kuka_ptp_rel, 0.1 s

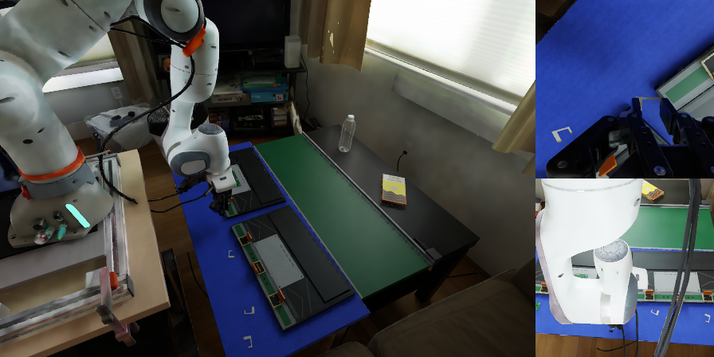R joints 8 58 3 -138 9 196 43, 370 64 92, 0 1 -100, 68 74 1, 27. Camera 236 -642 856, 30 69 -66, 92 -40 0

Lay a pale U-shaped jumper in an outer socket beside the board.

PTP_REL {A1 1.58, A2 -0.02, A3 -0.30, A4 0.85, A5 -1.09, A6 -0.86, A7 -1.30}
GRIP(0.0)
